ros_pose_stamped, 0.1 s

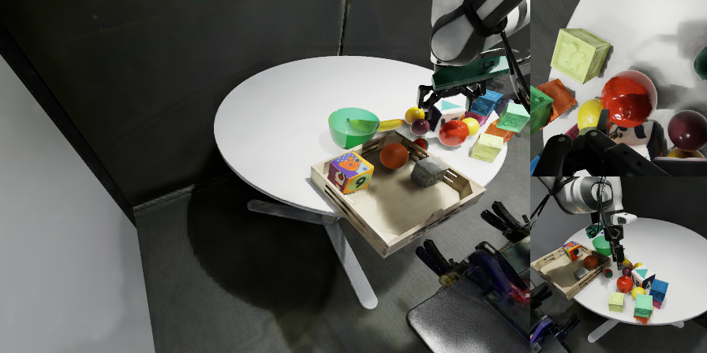R 522 -170 110, -16 -26 -95, 56 77 -30, 88. Camera 145 538 554, 66 -25 -71, -42 -90 -8
pose: {position: {x: 0.5218, y: -0.1698, z: 0.1099}, orientation: {x: -0.306, y: -0.940, z: 0.148, w: 0.037}}
gripper: {position: 0.0882}

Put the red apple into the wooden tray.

pose: {position: {x: 0.5215, y: -0.1877, z: 0.1145}, orientation: {x: -0.288, y: -0.942, z: 0.168, w: 0.046}}
